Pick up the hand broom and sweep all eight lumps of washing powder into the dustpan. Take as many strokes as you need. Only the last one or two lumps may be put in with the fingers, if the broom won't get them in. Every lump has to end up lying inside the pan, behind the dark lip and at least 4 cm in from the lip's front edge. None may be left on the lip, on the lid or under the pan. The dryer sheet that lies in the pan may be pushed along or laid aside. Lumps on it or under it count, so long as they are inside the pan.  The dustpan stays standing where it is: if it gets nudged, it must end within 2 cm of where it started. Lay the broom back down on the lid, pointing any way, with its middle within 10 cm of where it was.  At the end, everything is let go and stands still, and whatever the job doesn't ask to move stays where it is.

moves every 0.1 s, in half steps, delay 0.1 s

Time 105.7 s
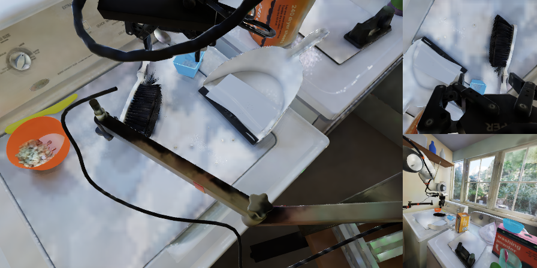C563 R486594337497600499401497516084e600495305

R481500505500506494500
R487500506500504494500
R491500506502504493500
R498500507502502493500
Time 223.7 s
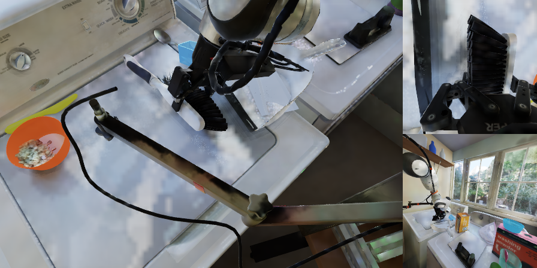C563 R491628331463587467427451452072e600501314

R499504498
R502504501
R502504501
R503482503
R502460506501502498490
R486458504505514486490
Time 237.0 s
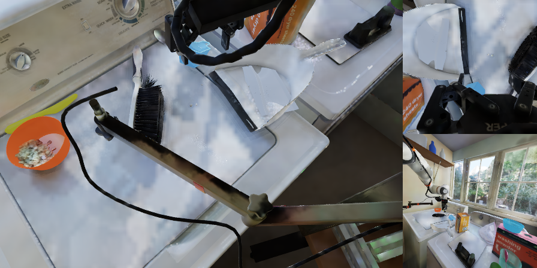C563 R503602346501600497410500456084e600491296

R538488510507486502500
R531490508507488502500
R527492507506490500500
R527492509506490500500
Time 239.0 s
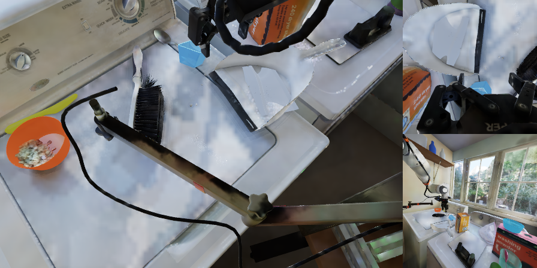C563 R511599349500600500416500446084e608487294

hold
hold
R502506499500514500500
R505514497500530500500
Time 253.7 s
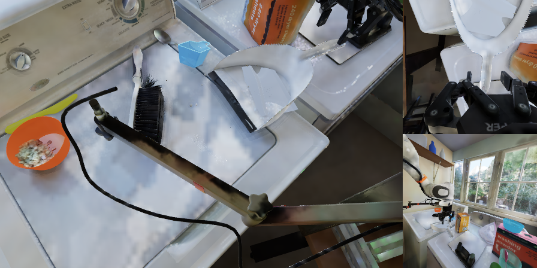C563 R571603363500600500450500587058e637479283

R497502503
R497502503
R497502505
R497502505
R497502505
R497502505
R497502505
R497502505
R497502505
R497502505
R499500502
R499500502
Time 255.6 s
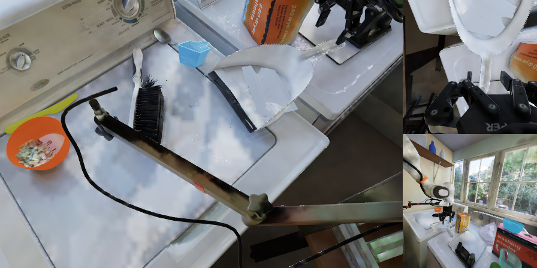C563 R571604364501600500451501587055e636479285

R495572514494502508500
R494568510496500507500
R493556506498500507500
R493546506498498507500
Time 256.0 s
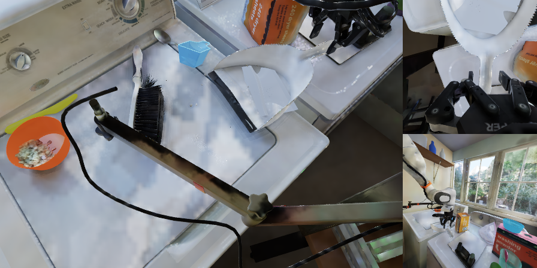C563 R571614366500600498452502588052e629480290

R495538503498498507500
R495530503498498507500
R497526503500500506500
R496522501
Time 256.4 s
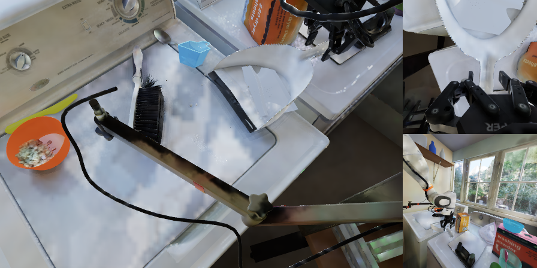C563 R571620367499600497452502588052e626482293

R496522501
R496522499
R498520499
R498514499
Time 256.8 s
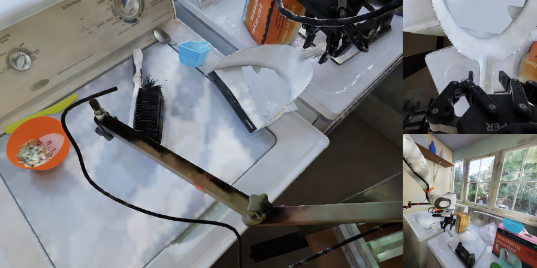C563 R571623367499600497453502588052e624482295

R497508497
R497504497500498506500
R495502497500498506500
R495502497
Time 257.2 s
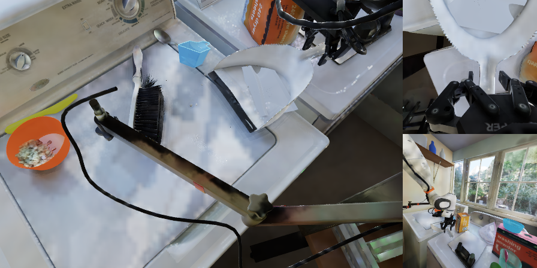C563 R570624367499600497452502588052e623483295

R499502496
R501504496
R503502495
R503502497
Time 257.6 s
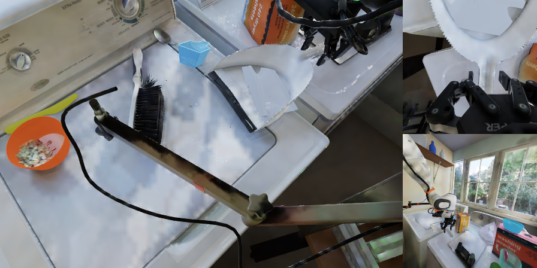C563 R570624367496600497452501588052e623483295

hold
hold
hold
hold
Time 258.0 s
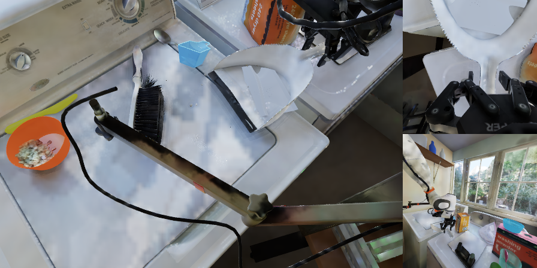C563 R570624367496600497452501588052e623483295

hold
hold
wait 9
R500498500500500500460
R500498500500500500460
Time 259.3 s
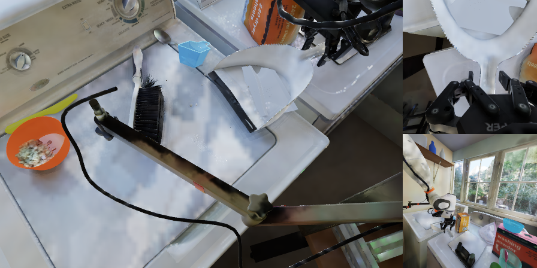C563 R570624367496600497452501588051e623483295

R499498498500500500460
R499500498500500500460
R499500498500500500469
R499500498500500500474
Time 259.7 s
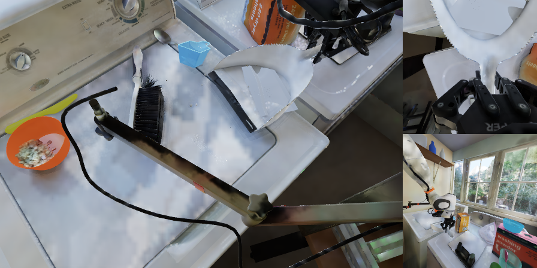C563 R570624367496600497452501588026e623483295

R499500498500500500474
R499500498500500500474
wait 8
R500490500503500495490
R498480501506500492490
R497470503509500487490
R495464503510500485490
R486470504507492488490
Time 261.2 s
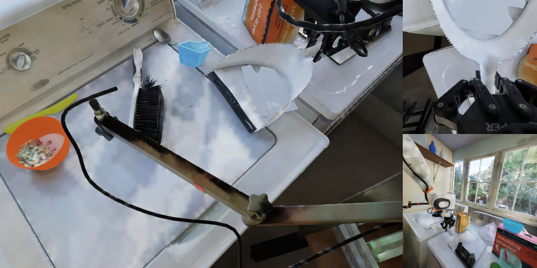C563 R569622367499600500451499587026e624482294

R477476508504484491490
R471482514502478493490
R470488518500476492490
R477492516500480492490
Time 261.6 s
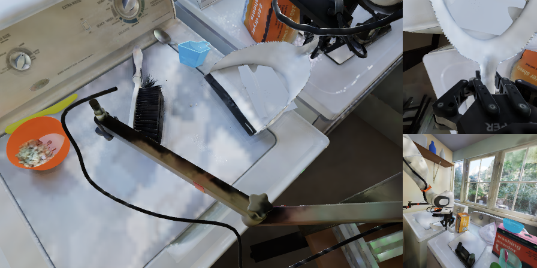C563 R566619367500600503446498584026e625482293

R481498513500484492490
R482504509499486490490
R486508508499488490490
R485510506501490489490
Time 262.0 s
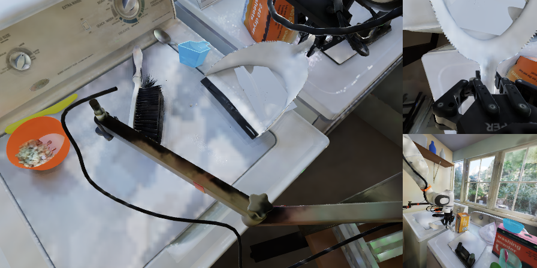C563 R563618367500600503440497580026e624482293

R485510506501490489490
R487508506502492491490
R490512509500494492490
R493514512500496492490
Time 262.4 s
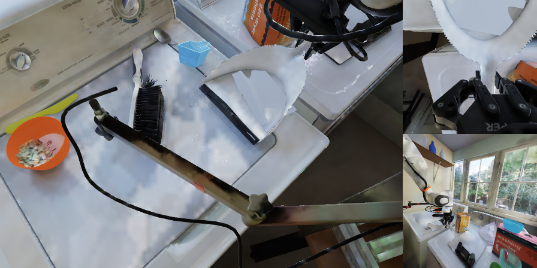C563 R562618365501600503437498578026e623482293

R493514514500498492490
R494512516500498494490
R494508516502498493490
R494506516502498493490
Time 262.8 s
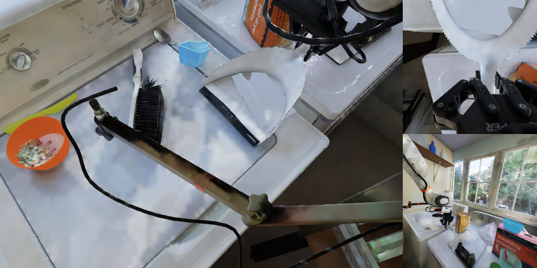C563 R562620365502600503437499578026e623482293

R492506517502498493490
R492506517502498493490
R493506514
R498504509
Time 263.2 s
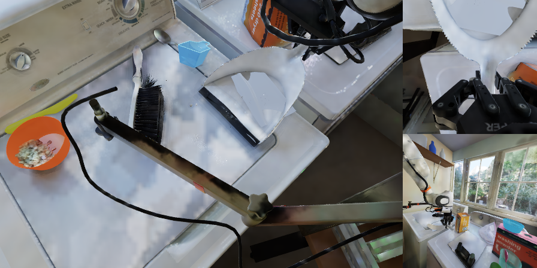C563 R561620366503600504436499577026e622483294

R502502506
R505500503
R504500501
R506500498
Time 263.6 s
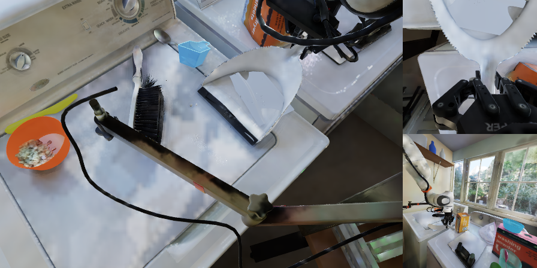C563 R560620367505600504436500577026e620483295

R503500497
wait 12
R501502498
hold
R500500500501500502517
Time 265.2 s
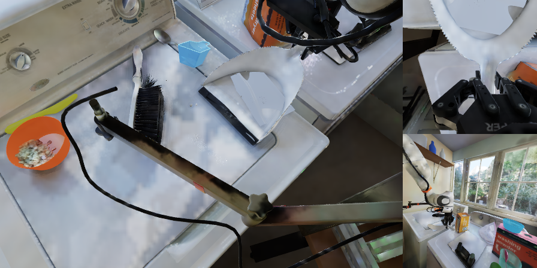C563 R561620367505600504437500577026e620483295

R500500500501500502517
R500500500501500502517
R498500501501500502512
R497498503
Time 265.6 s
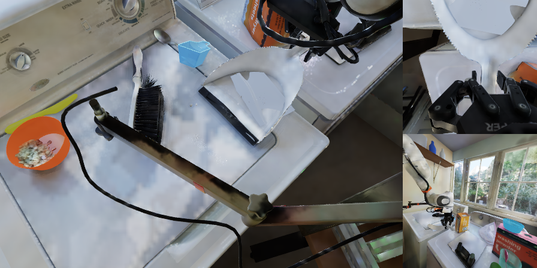C563 R561621367505600504437501577042e620483295

R497496503
R497496503
R497498503
hold
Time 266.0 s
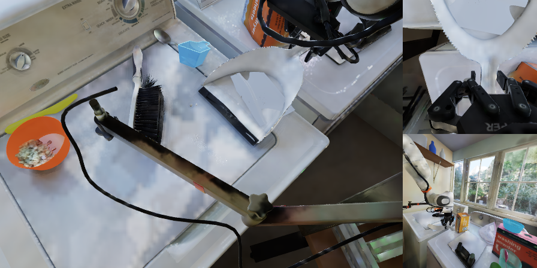C563 R561621367505600504437500577044e620483295

hold
hold
hold
hold
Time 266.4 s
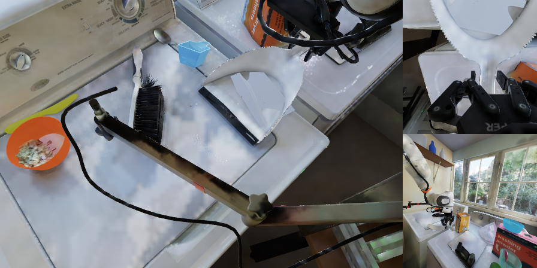C563 R561620367505600504437500577044e621483294

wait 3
R498470499
R495442497
R481420493
R470410487
R443426482
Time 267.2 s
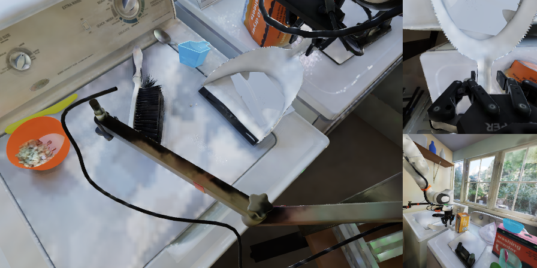C563 R559614367503600505437498577044e623482292

R421448478
R408468475497502495500
R429488482496504493500
R425494489494504493500
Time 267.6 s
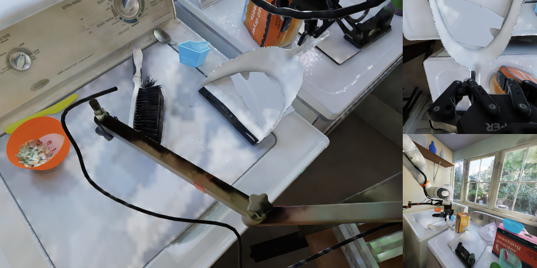C563 R550605364501600506435496576044e625481289

R418498495494504493500
R403496495494504493500
R394494506494496493512
R390494515495488495512
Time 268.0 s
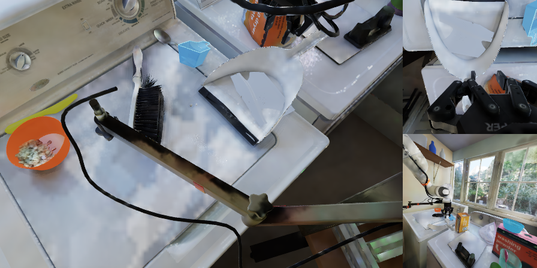C563 R539602363501600506434497575045e620482291

R393494525493482496510
R395496534493474496515
R397496540491470496514
R399498540491470496512
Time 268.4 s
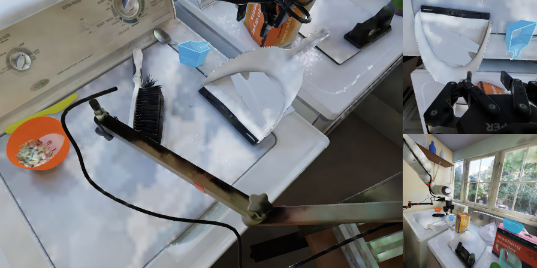C563 R526599366500600506428496569063e612486294

R420504532490478494500
R429506527490480494514
R438508525491482496514
R444508521491484496511
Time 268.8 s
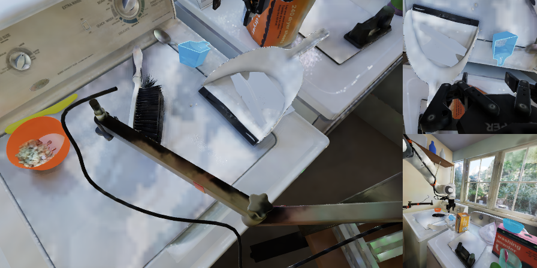C563 R515597370499600504420497560077e605490299

R449508520493486496500
R457508516493488496500
R462510512493490496500
R467510509493490496500
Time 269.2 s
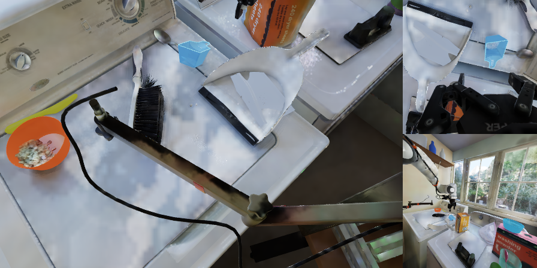C563 R509596373499600504416497554084e601493301

R469512508491492496500
R471512506491492496500
R471512508491492496500
R476514504493494496500
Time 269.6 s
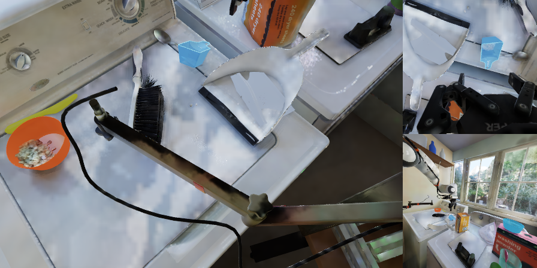C563 R506595375499600503414497551084e599495303

R482514501493496496500
R485516498493498496500
R489514497493498496500
R491514496493500496500
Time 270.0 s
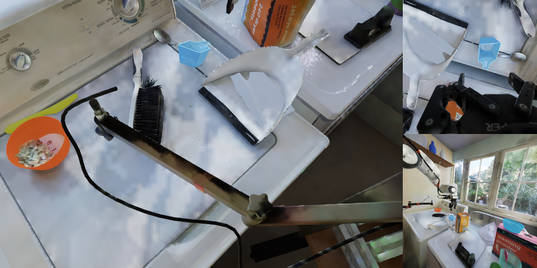C563 R505595375499600503413497549084e598496304

R491514498493500496500
R490514501
R492510502
R494506502
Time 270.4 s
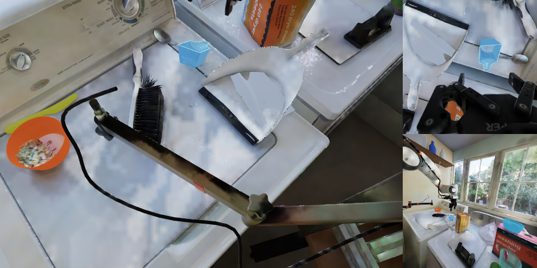C563 R504597375500600501413500549084e597497305

hold
R499496498
R501496498
R503496497
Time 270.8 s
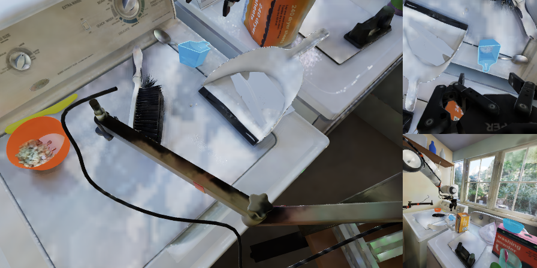C563 R503597375501600500413501549084e596499306

R503498497
R503498497
R503498497
R503498497
R503498497
R503498497
R503498497
R503498497
R503498497
R503498497
R505500497
R505500497
R504500499
hold
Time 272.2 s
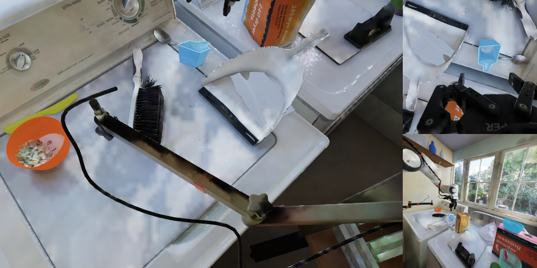C563 R504597375501600500413501549084e596498306

hold
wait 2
R483504476501490502500
R468506451501482502500
R460506434501478502500
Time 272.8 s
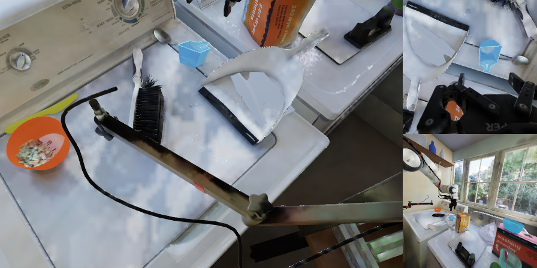C563 R503597373501600499412501548084e596498305

R451506424502474501500
R449506425504472501500
R454506436504472501500
R454508438507470502500
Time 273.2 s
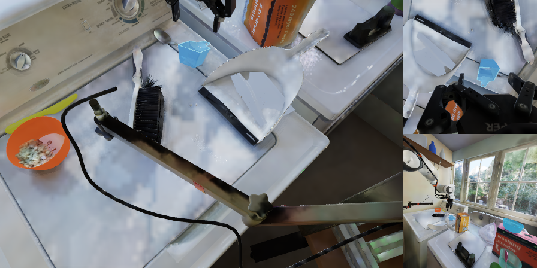C563 R496598360501600497407502537084e595498302

R455508440507470502500
R456510445507472502500
R453510442506470500500
R452510445508470500500
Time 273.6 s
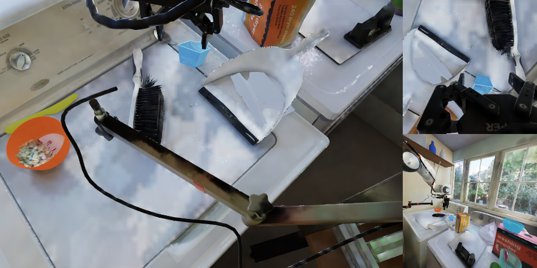C563 R490599349500600497403501524084e593498300

R453512448509472502500
R463512469507480502500
R465514478507482502500
R468516488506484500500
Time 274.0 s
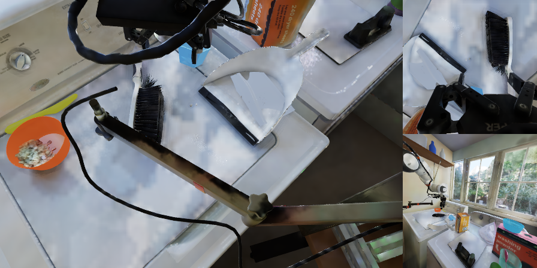C563 R485598338501600497401501513084e592498297

R466516488506484500500
R464516489506486500500
R465514493507488502500
R465512499507490502500
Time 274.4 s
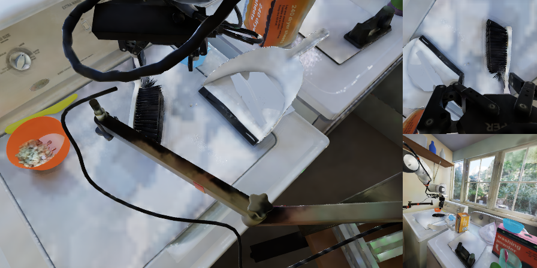C563 R483599334501600497400501507084e591498296

R466512503507490502500
R466512503507490502500
R464512504507490502500
R464512505507492502500
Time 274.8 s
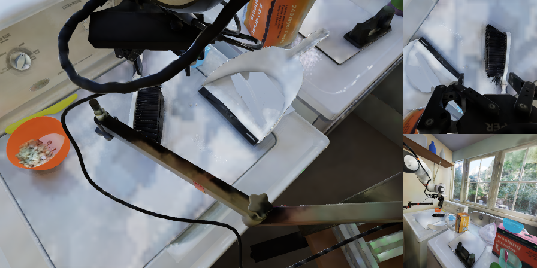C563 R482599331501600497400501503084e591498296

R467512509507494502500
R471512514507494502500
R474510517507496502500
R474510517507496502500
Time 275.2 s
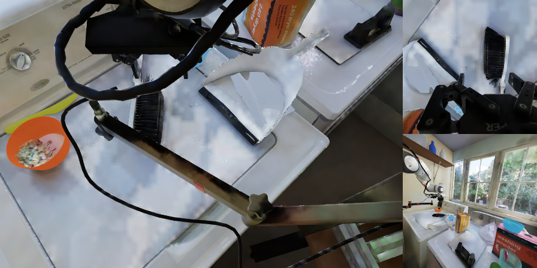C563 R481599329501600497400501502084e590498295

R474510517507496502500
R477510514
R482508509
R489504505
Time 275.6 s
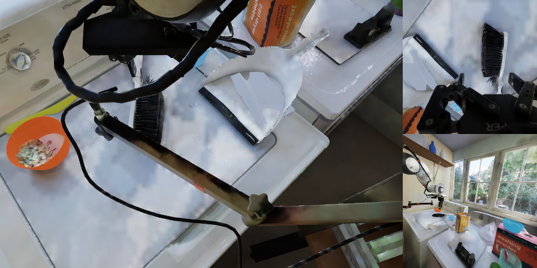C563 R479600331500600500400500500084e589500296

R496500501
hold
R504496499
R504496499
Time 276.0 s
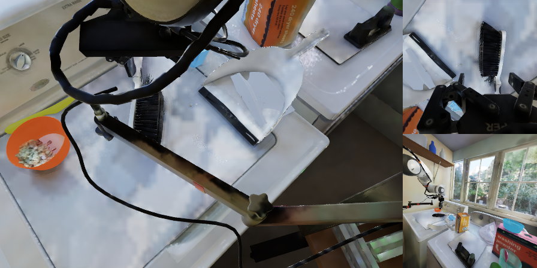C563 R477601332500600500400500500084e588501296

R506498498
R506498498
R506498498
R506498498
R506498498
R506498498
R506498498
R506498498
R506498498
R506498498
R506498498
R506500498
R506500498
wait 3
